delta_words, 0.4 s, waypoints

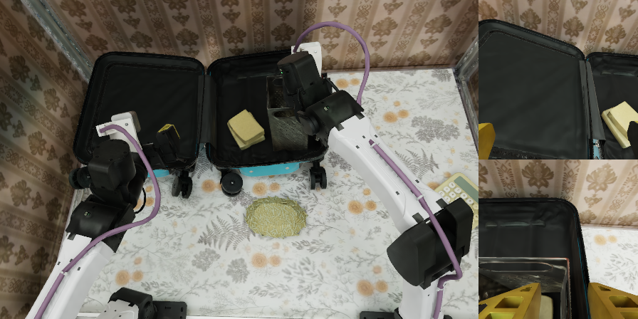R 90 642 486, 7 60 80, 100 -9 -2, 32. L -264 623 359, 0 40 92, 98 -16 7, 93. Camera 898, -9 90 42, 100 10 0

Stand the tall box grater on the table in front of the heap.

R right 4 down 12 away 10 tipaway 1 ccw 1 tipleft 1 close 14 L right 0
